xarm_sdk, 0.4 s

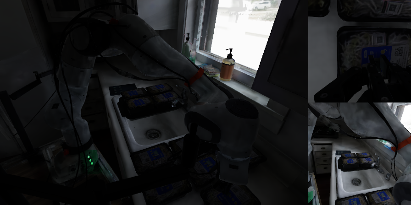R 301 -573 123, 11 -5 -99, 97 -21 12, 16. Camera -92 -675 673, 54 66 -53, 78 -63 0
arm.set_servo_cartesian([301.3, -572.7, 122.6, 173.0, 1.6, 77.3])
arm.set_gripper_position(150)

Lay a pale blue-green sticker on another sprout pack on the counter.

arm.set_servo_cartesian([308.8, -589.8, 115.4, 172.5, 0.1, 74.4])
arm.set_gripper_position(0)
